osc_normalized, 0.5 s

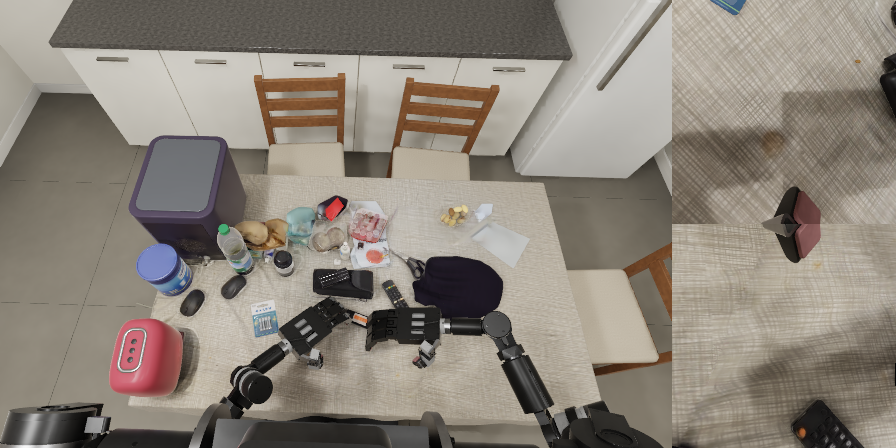R 302 -247 64, -77 50 -40, 62 42 -66, 112, tips -36 86 165, 53 205 223, 48 232 198, 56 246 162. L 319 38 44, -32 -81 -50, -86 2 51, 115, tips -32 -93 163, 49 -213 208, 51 -235 179, 47 -257 150. Camera 79 -17 1371, 47 1 -88, 3 -100 0

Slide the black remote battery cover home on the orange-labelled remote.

[0.000, 0.000, 0.000, 0.000, 0.000, 0.000, -0.92, 0.000, 0.000, 0.000, 0.000, 0.000, 0.000, 0.000, 0.000, 0.000, 0.000, 0.000, 0.000, 0.000, -0.013, 0.003, 0.000, 0.000, 0.000, -0.88, 0.000, 0.000, 0.000, 0.000, 0.000, 0.000, 0.006, 0.000, -0.001, 0.007, 0.004, -0.004]
